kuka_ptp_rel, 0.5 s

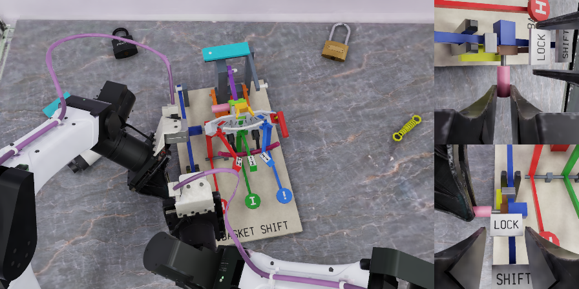R joints 73 105 59 2 56 37, 243 57 101, 91 15 -40, 17 -98 3, 44. L joints -16 110 72 -53 52 53, 275 109 77, -23 -75 -62, -85 -15 50, 13. Camera 5 6 868, 42 1 -91, 0 -100 -1

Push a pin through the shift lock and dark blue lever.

R: PTP_REL {A1 3.47, A2 -4.60, A3 4.11, A4 -13.16, A5 2.63, A6 5.42}
R: GRIP(42.8)
L: PTP_REL {A1 -0.98, A2 0.58, A3 0.80, A4 1.02, A5 0.00, A6 -1.65}
L: GRIP(0.0)
